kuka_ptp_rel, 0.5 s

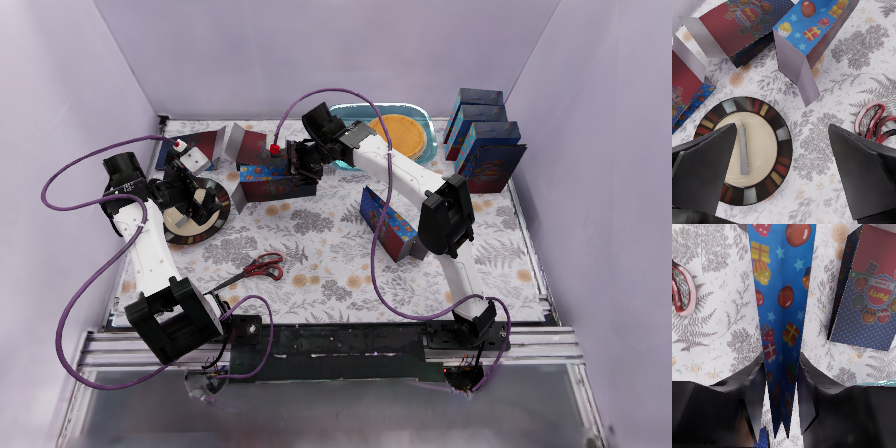R joints 45 126 119 -43 -29 -42, 349 133 173, 6 73 -68, 98 7 17, 25. L joints 31 63 57 -52 53 62, 269 331 217, 69 -51 -51, -66 -73 -17, 90. Camera -220 27 942, 49 0 -87, 2 -100 1

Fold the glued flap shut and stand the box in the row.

R: GRIP(0.0)
L: PTP_REL {A1 -0.14, A2 -0.14, A3 -0.10, A4 0.29, A5 -0.02, A6 -0.42}
L: GRIP(90.3)
